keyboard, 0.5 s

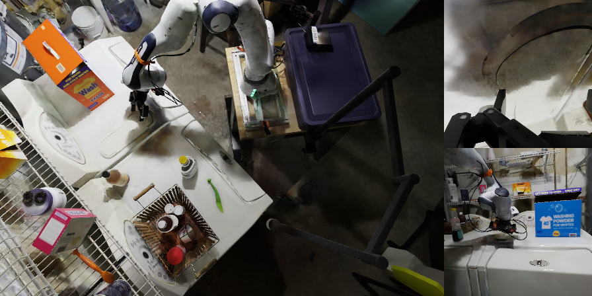R -438 1143 464, -33 76 -57, 63 -27 -72, 82. Camera 1192, 0 97 25, 100 0 0

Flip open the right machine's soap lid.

> a9 f11 s4
